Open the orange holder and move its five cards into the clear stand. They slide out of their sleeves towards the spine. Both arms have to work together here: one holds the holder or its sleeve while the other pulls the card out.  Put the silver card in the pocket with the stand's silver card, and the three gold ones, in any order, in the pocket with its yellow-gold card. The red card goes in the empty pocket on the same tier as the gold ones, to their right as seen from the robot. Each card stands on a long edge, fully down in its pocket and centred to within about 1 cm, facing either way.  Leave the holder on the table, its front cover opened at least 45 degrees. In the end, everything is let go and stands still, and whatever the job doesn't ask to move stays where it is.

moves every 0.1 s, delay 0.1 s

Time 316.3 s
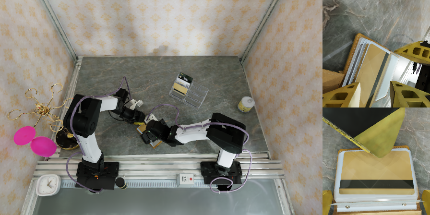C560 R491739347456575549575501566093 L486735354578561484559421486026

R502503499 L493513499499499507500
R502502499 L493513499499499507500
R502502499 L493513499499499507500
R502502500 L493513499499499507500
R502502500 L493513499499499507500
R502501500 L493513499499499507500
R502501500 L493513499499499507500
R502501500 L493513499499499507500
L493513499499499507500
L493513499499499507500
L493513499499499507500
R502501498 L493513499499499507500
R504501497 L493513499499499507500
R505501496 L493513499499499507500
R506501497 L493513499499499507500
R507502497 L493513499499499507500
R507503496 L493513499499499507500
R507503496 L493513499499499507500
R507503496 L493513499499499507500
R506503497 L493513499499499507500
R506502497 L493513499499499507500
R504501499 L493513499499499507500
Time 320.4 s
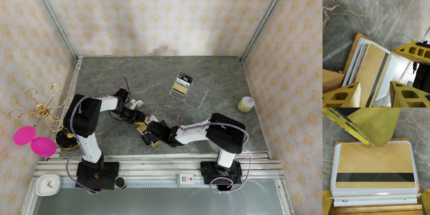C560 R492740346457576548575500566093 L486735354578561484559421486026

R496498501 L493513499499499507500
R496498502 L493513499499499507500
R496497502 L493513499499499507500
R496497503 L493513499499499507500
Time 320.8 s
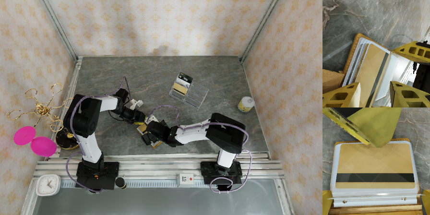C560 R492740346458577548575500566093 L486735354578561484559421486026

R496498503 L493513499499499507500
R496498503 L493513499499499507500
R496498502 L493513499499499507500
R495498501 L493513499499499507500
R495498501 L493513499499499507500
R495498501 L493513499499499507500
R496498501 L493513499499499507500
R496498501 L493513499499499507500
R495498501 L493513499499499507500
R496498501 L493513499499499507500
R496498502 L493513499499499507500
R496498502 L493513499499499507500
R495498501 L493513499499499507500
R495498501 L493513499499499507500
R495498501501499502487 L493513499499499507500
R496497501501499502487 L493513499499499507500
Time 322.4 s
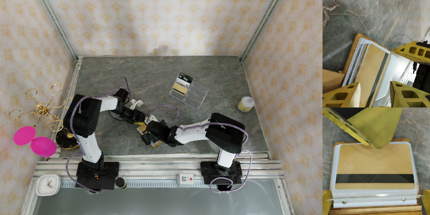C560 R492740346458577548575499566090 L486735354578561484559421486026

R497497501501500502493 L493513499499499507500
R498498502 L493513499499499507500
R498497502 L493513499499499507500
R498497501 L493513499499499507500
R498497501501500502506 L493513499499499507500
R498497501 L493513499499499507500
R498497501 L493513499499499507500
R498498501 L493513499499499507500
R498498501 L493513499499499507500
R498498501 L493513499499499507500
R498498501 L493513499499499507500
R498498501 L493513499499499507500
R498498501 L493513499499499507500
R498498501 L493513499499499507500
R498498501 L493513499499499507500
R498498501 L493513499499499507500
R498498501 L493513499499499507500
R498498501 L493513499499499507500
R499499500 L493513499499499507500
R500499500 L493513499499499507500
R500500499 L493513499499499507500
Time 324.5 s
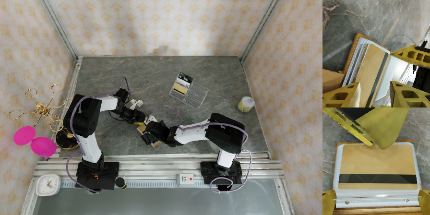C560 R492740346457576548574499567084 L486735354578561484559420486026

R501500498 L493513499499499507500
R501500498 L493513499499499507500
R502500497 L493513499499499507500
R503500496 L493513499499499507500
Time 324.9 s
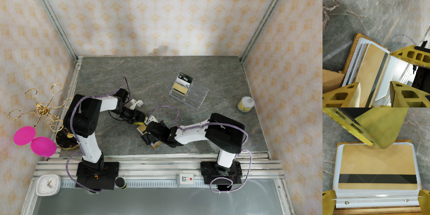C560 R492740346457576549574500567084 L486735354578561484559420486026

R503500495 L493513499499499507500
R504500495 L493513499499499507500
R506500495 L493513499499499507500
R507500495 L493513499499499507500
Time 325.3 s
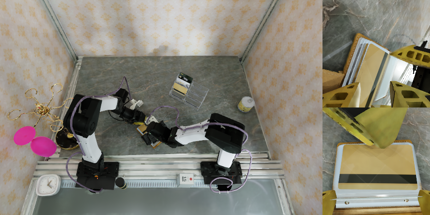C560 R492740346456575549574500567084 L486735354578561484559420486026

R507500495 L493513499499499507500
R507500495 L493513499499499507500
R507500495 L493513499499499507500
R507500495 L493513499499499507500
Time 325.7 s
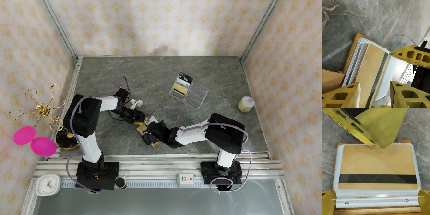C560 R492740346455574550574500567084 L486735354578561484559420486026

R507500495 L493513499499499507500
R507500495 L493513499499499507500
R507501496 L493513499499499507500
R506501496 L493513498499499507500
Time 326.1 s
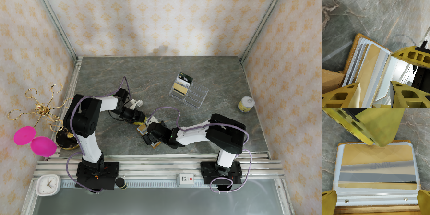C560 R492740345455574550575500567082 L486735354578561484559420486026

R502501496 L493513499499499507500
R501500496 L493513498499499507500
R499500497 L493513499499499507500
R500500500500500500500 L493513499499499507500
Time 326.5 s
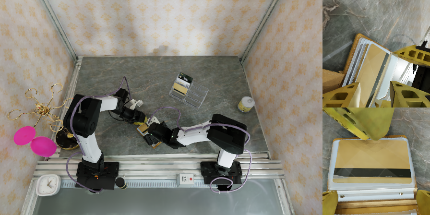C560 R494741345457575550575499566081 L486735354578561484559420486026

R500500500500500500514 L493513499499499507500
L493513498499499507500
R500500500500500500494 L493513499499499507500
R499500500500500500488 L493513498499499507500
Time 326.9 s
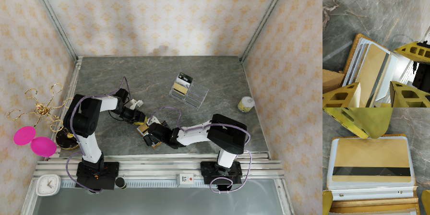C560 R494741345458575550575499566090 L486735354578561484559420486026

R499500500500500500493 L493513499499499507500
L493513499499499507500
L493513498499499507500
R500498500 L493513498499499507500
R500497499 L493513499499499507500
R500495499 L493513499499499507500
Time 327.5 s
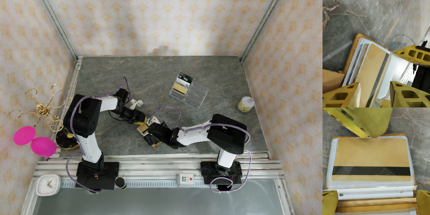C560 R495741345458576550575499566081 L486735354578561484559420486026

R500494498 L493513499499499507500
R499493498 L493513499499499507500
R498492498 L493513499499499507500
R498494499 L493513499499499507500
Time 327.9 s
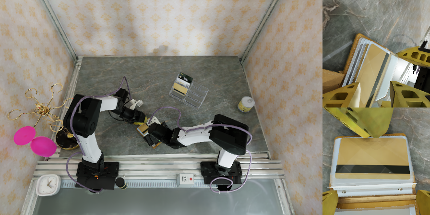C560 R495740344458576550575499566081 L486735354578561484559420486026

R497495501 L493513498499499507500
R496495502 L493513499499499507500
R496495503 L493513499499499507500
R495494503 L493513499499499507500
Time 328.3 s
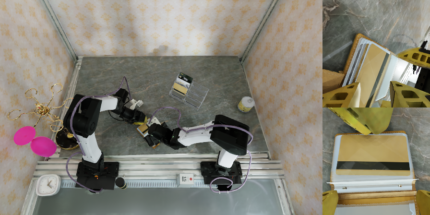C560 R495740343458576549575498566081 L486735354578561484559420486026

R495494503 L493513498499499507500
R495494503 L493513498499499507500
R495494502 L493513499499499507500
R496496502 L493513499499499507500
R498498501 L493513499499499507500
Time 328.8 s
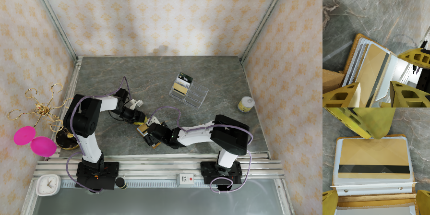C560 R494738344458576550575498566081 L486735354578561484559420486026

L493513498499499507500
L493513499499499507500
L493513499499499507500
R499501500500500500512 L493513499499499507500
R498502500499500500512 L493513499499499507500
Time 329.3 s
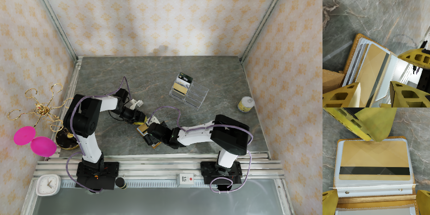C560 R494738344458575550575499566083 L486735354578561484559420486026

R497503501499500501507 L493513498499499507500
R497505501 L493513498499499507500
R498508500 L493513499499499507500
R498509501 L493513499499499507500
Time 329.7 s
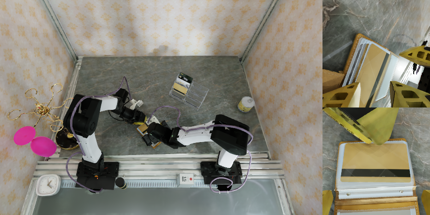C560 R494738344457575550576499565092 L486735354578561484559420486026

R497510501 L493513499499499507500
R497510502 L493513498499499507500
R496510502 L493513498499499507500
R496509503 L493513499499499507500
R495508503 L493513499499499507500
R495508504 L493513499499499507500
R495509504 L493513498499499507500
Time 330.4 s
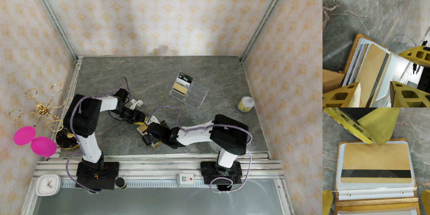C560 R493738345457575550576499565092 L486735354578561484559420486026

R495509505 L493513499499499507500
R496509504 L493513499499499507500
R497509503 L493513499499499507500
R497509502 L493513499499499507500
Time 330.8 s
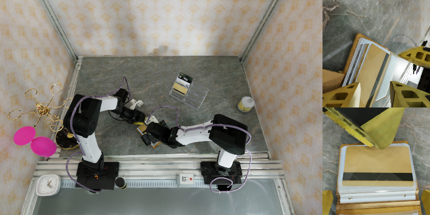C560 R492738345457575550576499565092 L486735354578561484559420486026

R497509502 L493513498499499507500
R497509502 L493513499499499507500
R498508501 L493513499499499507500
R498504501 L493513499499499507500
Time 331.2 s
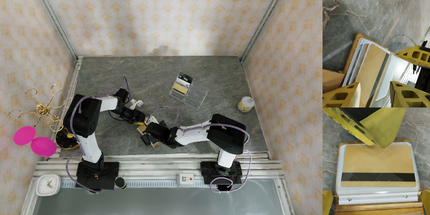C560 R492739345458576550576499565092 L486735354578561484559420486026

R498501500 L493513499499499507500
L493513498499499507500
L493513498499499507500
R501502499 L493513499499499507500
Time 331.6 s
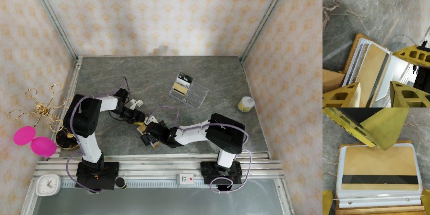C560 R491740345456575550575501566092 L486735354578561484559420486026

R502502500 L493513499499499507500
R502501500 L493513499499499507500
R502501500 L493513498499499507500
L493513499499499507500
L493513499499499507500
L493513499499499507500
R501501499 L493513499499499507500
R501501498 L493513499499499507500
R501501497 L493513499499499507500
R502501496 L493513499499499507500
R503501496 L493513498499499507500
R504502497 L493513498499499507500
R505502497 L493513499499499507500
R506502498 L493513499499499507500
R507502498 L493513499499499507500
R507502498 L493513498499499507500
R507502499 L493513499499499507500
R506501500 L493513499499499507500
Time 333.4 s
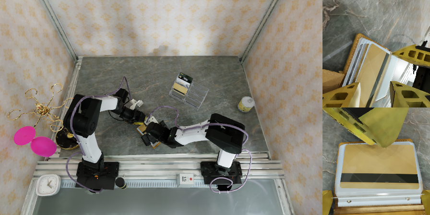C560 R492740345457576549575500566092 L486735354578561484559420486026

R505500499 L493513499499499507500
R505500499 L493513498499499507500
R505500499 L493513499499499507500
R504500498 L493513499499499507500
R504500498 L493513499499499507500
R504500498 L493513499499499507500
R504500498 L493513499499499507500
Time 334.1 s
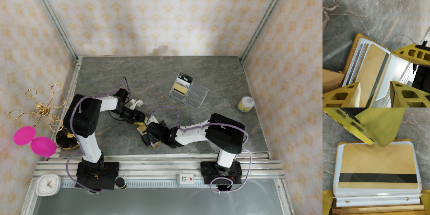C560 R492740345456575549575500566092 L486735354578561484559420486026

R504500498 L493513499499499507500
R503500498 L493513499499499507500
R502500499 L493513499499499507500
L493513499499499507500
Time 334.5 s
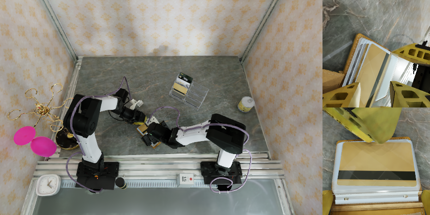C560 R493740345456575550575500566092 L486735354578561484559420486026

L493513499499499507500
L493513498499499507500
L493513499499499507500
L493513499499499507500
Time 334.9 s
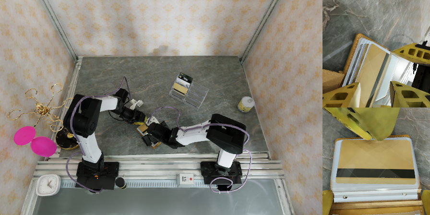C560 R493741345457576549575500566092 L486735354578561484559420486026

R499498500 L493513498499499507500
R498498501 L493513499499499507500
R499498501 L493513499499499507500
L493513499499499507500
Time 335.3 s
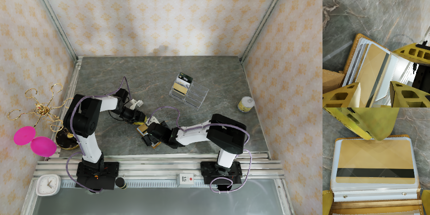C560 R493741345457576549575500566092 L486735354578561484559420486026

L493513499499499507500
R498499501 L493513499499499507500
R497499501 L493513498499499507500
R497499502 L493513499499499507500
R496499502 L493513498499499507500
R495499503 L493513499499499507500
R495499503 L493513499499499507500
R494498504 L493513499499499507500
R494498504 L493513498499499507500
R494498505 L493513498499499507500
R493499505 L493513499499499507500
R493499504 L493513499499499507500
R494499503 L493513499499499507500
R494500503 L493513499499499507500
R494500503 L493513499499499507500
R494500503 L493513499499499507500
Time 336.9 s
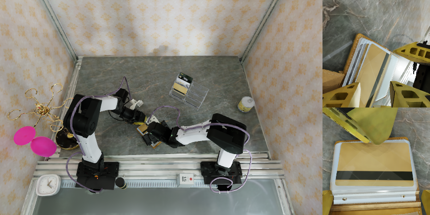C560 R493740346457575549575500566092 L486735354578561484559420486026

R496501502 L493513498499499507500
R499504501 L493513499499499507500
R501506500 L493513499499499507500
R501505500 L493513498499499507500
